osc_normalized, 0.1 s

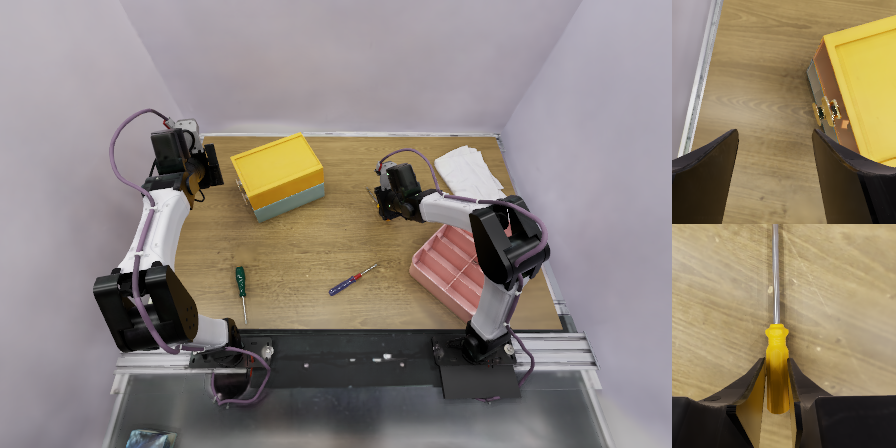R 414 -112 29, 60 26 -76, 39 -92 0, 17. L 414 385 208, 80 15 -59, 18 -98 0, 60. Camera -111 44 854, 50 -1 -87, -1 -100 0

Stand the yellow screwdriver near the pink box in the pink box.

[0.004, 0.003, 0.017, 0.003, -0.012, -0.003, 1.00, 0.000, 0.000, 0.000, 0.000, 0.000, 0.000, -0.39]
